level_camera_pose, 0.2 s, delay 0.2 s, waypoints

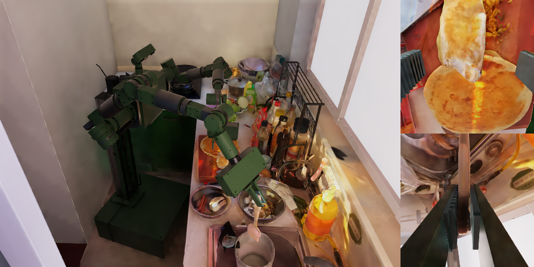R 183 683 632, 52 79 -31, 70 -18 69, 9. L 113 936 1239, -1 100 1, -99 -1 17, 86. Camera 1052, 0 56 83, 100 0 0
R546671408552579469570482569009 L528734560499600501401499517086

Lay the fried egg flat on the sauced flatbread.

R546670409553579469569481569000 L530741559499600501401499517086
